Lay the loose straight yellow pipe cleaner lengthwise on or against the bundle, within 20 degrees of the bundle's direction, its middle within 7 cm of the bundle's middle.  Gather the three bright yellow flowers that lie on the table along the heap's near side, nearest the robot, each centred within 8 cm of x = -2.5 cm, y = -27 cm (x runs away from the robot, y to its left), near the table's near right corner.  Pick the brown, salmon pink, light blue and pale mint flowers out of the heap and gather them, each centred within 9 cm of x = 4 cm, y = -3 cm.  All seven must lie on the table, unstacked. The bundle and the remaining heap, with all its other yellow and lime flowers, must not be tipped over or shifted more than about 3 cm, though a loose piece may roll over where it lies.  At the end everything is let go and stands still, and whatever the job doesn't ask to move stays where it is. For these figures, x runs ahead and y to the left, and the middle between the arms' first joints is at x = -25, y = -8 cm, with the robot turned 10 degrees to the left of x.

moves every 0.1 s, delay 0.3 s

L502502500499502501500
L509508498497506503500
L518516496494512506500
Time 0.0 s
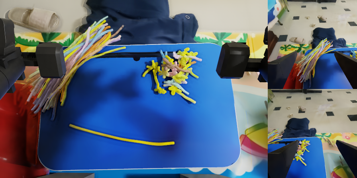C574 R561610307500564577600501498087 L445611308499566575600502499087

L527526493491519509500
L534532490489524511500
L539537485488529512500
L542539479487533513500
L543541473487537514500
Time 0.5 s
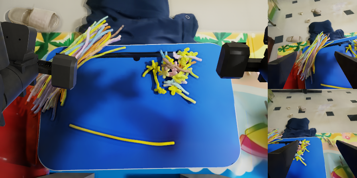C574 R561610307500564577600501498087 L456622304510576564594513469087

L542541467487540513500
L539541462487541512500
L535538458488541511500
L531534457489540510500
L525530457490537508500
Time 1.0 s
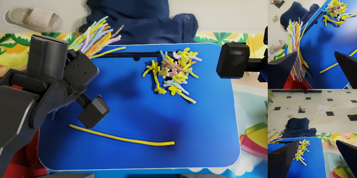C574 R561610307500564577600501498087 L474640290524590535557516419087

L519526459491534506500
L515522463492530505500
L511516469494525503500
L507511477495518502500
L503506486497511501500
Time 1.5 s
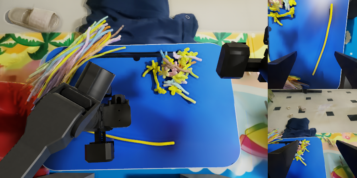C574 R561610307500564577600501498087 L486654269524597503496504400087

L501502495499504501500
hold
hold
hold
hold
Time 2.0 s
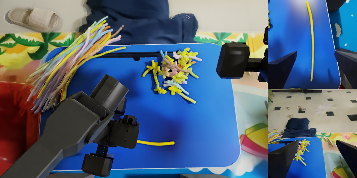C574 R561610307500564576600501498087 L487657263522597494479498402087

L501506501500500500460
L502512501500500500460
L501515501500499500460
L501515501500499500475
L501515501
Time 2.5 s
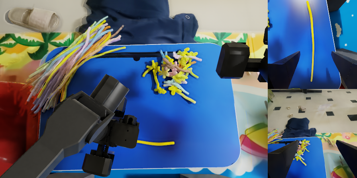C574 R561610307500564576600501498087 L488659263522597494479499402050

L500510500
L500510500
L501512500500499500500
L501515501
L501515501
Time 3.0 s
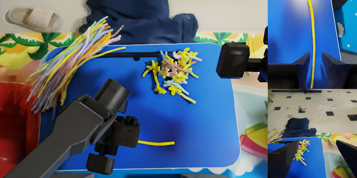C574 R561610307500564576600501498087 L488665263522597494480498402025

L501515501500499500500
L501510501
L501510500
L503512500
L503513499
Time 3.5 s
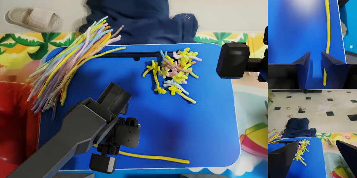C574 R561610307500564576600501498087 L488672264522597494482498402025

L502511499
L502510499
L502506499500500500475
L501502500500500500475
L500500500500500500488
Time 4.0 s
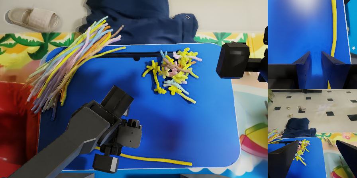C574 R561610307500564576600501498087 L490677263522597494482498402025

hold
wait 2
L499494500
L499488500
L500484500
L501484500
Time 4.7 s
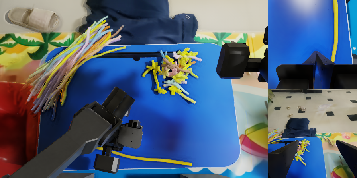C574 R561610307500564576600501498087 L490677263522597494482499402000

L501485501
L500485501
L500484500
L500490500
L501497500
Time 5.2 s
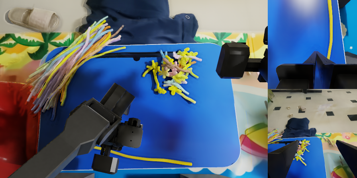C574 R561610307500564576600501498087 L490669263522597494482498402000

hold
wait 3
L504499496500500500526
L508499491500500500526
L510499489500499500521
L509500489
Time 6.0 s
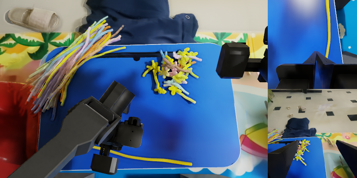C574 R561610307500564576600501498087 L490667263522597494481498402005

L508500490
L507500491
L506500492
L506499493
L505499494
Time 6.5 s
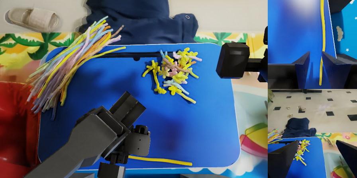C574 R561610307500564576600501498087 L495667257522598495482499402026

L505500494
L505500495
L504500495
L503500495
L503500496
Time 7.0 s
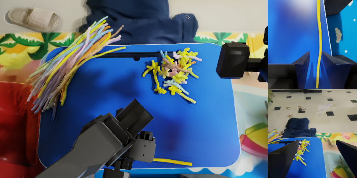C574 R561610307500564576600501498087 L497667255521598495482499402026

L503500496
L503500497
L503500497
L503500497500499499500
L503499496
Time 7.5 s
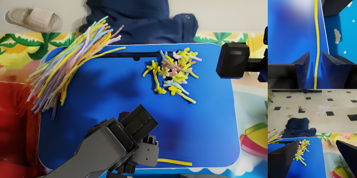C574 R561610307500564576600501498087 L499667253521598495482499402026

L503500496
L503500496
L503500496
L503500496
L502500497
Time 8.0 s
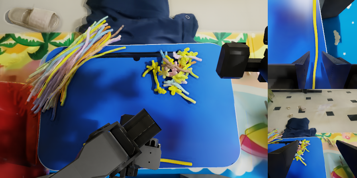C574 R561610307500564576600501498087 L500667251522597495483499401026

hold
hold
hold
hold
L498506500
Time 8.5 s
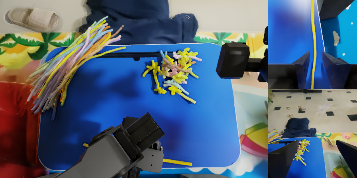C574 R561610307500564576600501498087 L501667250522597495483499401026

L497512500
L496515500
L497515500
L498510500500499500500
L500510499
L502512499
L503513499
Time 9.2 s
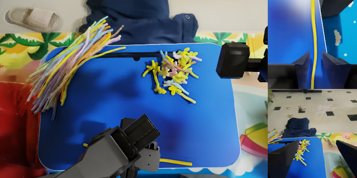C574 R561610307500564576600501498087 L500673250522597496484499401026

L502512499
L502510500
L501506500500500501474
L501502500500500500474
L500501499499501500488
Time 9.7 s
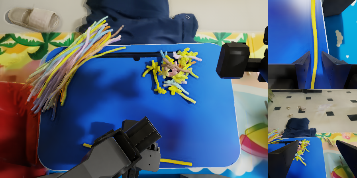C574 R561610307500564576600501498087 L501678250522597496484499401026

L499502498
L499501498
L499501498
L499495499
L500489499
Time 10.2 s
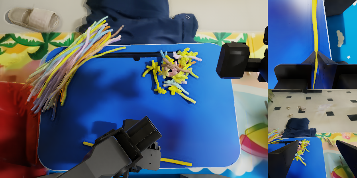C574 R561610307500564576600501498087 L501678251522597497484500401002

L501485500
L500484500
L500484501
L500484501
L501484501
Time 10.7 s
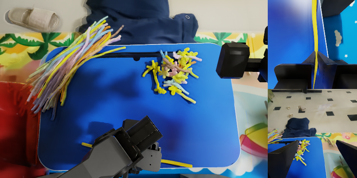C574 R561610307500564576600501498087 L501673250522597495484499401002

L501490501
L500496501
hold
hold
hold
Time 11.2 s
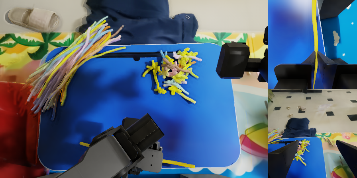C574 R561610307500564576600501498087 L501668250522597495484499401002

L501498505501498500498
L501496517500493500498
L499493533500487500498
L495491549500482500498
L488490563501478500498
L479489574501474500498
L468490580500471500498
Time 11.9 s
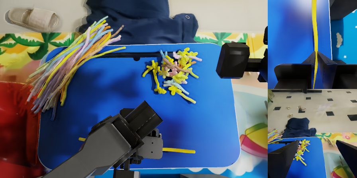C574 R561610307500564576600501498087 L501666261522597498499499400002

L455492582500470500498
L444494579500470499498
L434496572501470500498
L431498562501472500498
L432499550500476500498
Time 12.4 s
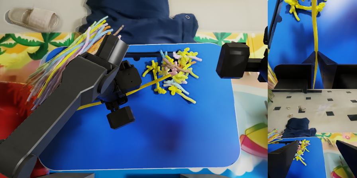C574 R561610307500564576600501498087 L483663300520597510546499411002

L437501538500480500498
L450501525500484500498
L470501514500491500498
L489500506500496500498
L499500502
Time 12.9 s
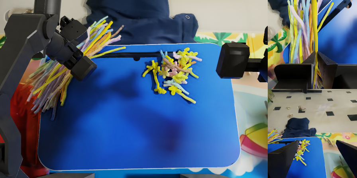C574 R561610307500564576600501498087 L452663323515597517577500436002

hold
hold
hold
hold
R500500500500500500460 L500504500
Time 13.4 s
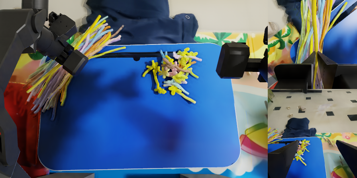C574 R561610307500564576600501498087 L450663324514598517579499439002

R500500500500500500460 L499509499
R500500500500500500460 L500509499
R500500500500500500470 L500507499
R500500500500500500492 L500504500500500500517
L500502500500500500517
L500495500500500500514
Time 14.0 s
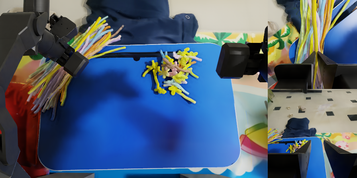C574 R561610307500564576600501498023 L450666324514598517579499439002

L500491499
L500489500
L500489500
L500491500
L500492500
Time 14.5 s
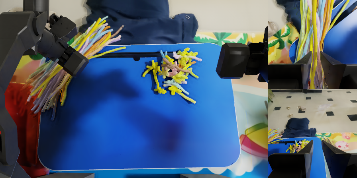C574 R561610307500564576600501498019 L450664324514598517579499439018

L500494500
L500494500
L500494500
L500494500
L500495500
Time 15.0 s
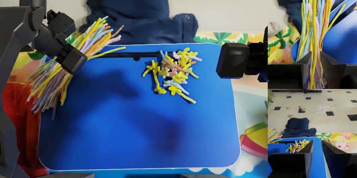C574 R561610307500564576600501498019 L450661324514598517579499439018

L500495499
L500494500
L500495500
L500495500
L500495500
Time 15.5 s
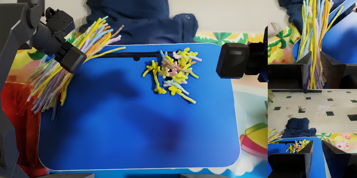C574 R561610307500564576600501498019 L450658324514598517579499439018

L500495500
L500495500
L500495499
L500495499
L500497500
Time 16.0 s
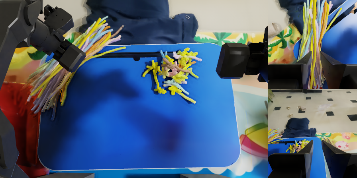C574 R561610307500564576600501498019 L450656324514598517579499439018

hold
hold
hold
L494493499502497499500
L478476494506489496500
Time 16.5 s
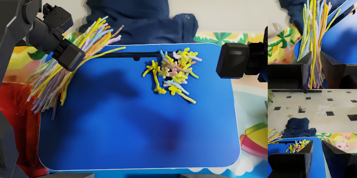C574 R561610307500564576600501498019 L449654324514597517580499439018

L461458487512480494500
L454449481515475493500
L459454478514477493500
L473470483509484495500
L489487492504493498500
L499498498
